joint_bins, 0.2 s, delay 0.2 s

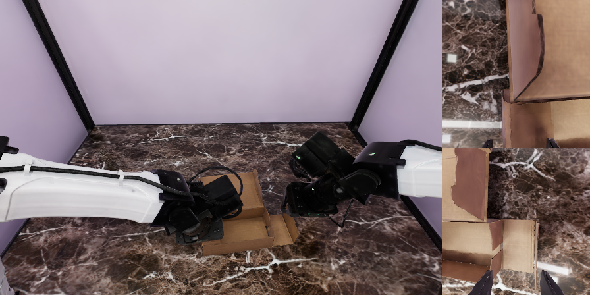R joints 50 82 56 -38 4 40, 241 -169 101, 34 26 -90, 11 -97 -24, 44. L joints -66 111 77 -41 -19 -71, 216 48 48, 39 -9 -92, 10 -98 14, 42. Camera -87 1 580, 76 0 -65, 0 -100 -1

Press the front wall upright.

129 129 128 128 129 129 123 126 133 131 124 122 127 81
